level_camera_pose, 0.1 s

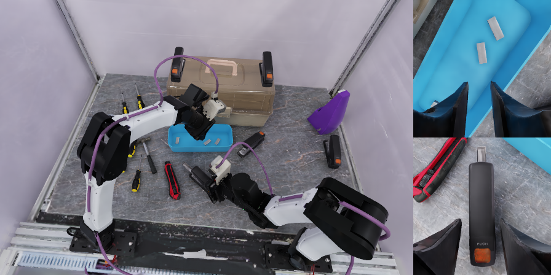R 19 791 339, -69 38 62, 68 1 74, 47. L -9 772 527, 45 84 29, 56 -1 -83, 24. Camera 854, 1 83 55, 100 -1 0
R505698335431538562568501574047 L498693382545584529556499417024

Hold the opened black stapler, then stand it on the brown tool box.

R505699336431534564568500574047 L501695383541586530559500419024
